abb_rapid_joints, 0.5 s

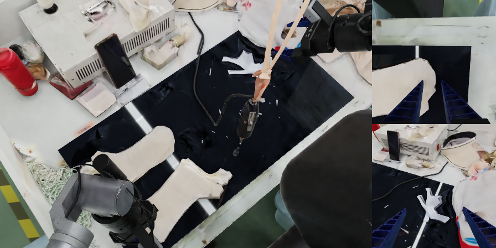R joints -6 -39 -34 -103 -72 74 -125, 439 -413 169, 76 32 -57, 38 -92 -2, 103. L joints -59 58 -68 -99 87 78 -144, 279 181 15, -32 -8 -94, -3 100 -8, 34. Camera 131 165 963, 31 -25 -92, -62 -79 0
T_ROB_R: MoveAbsJ [-5.7,-39.4,-33.5,-103.1,-71.7,74.1,-125.3], vmax, fine, tool0;
T_ROB_R: g_MoveTo 103.4;
T_ROB_L: MoveAbsJ [-59.2,57.8,-67.5,-98.6,86.7,78.4,-144.1], vmax, fine, tool0;
T_ROB_L: g_MoveTo 34.4;

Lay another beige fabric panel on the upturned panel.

T_ROB_L: MoveAbsJ [-59.3,57.9,-67.5,-98.8,86.8,78.5,-144.2], vmax, fine, tool0;
T_ROB_L: g_MoveTo 0.0;
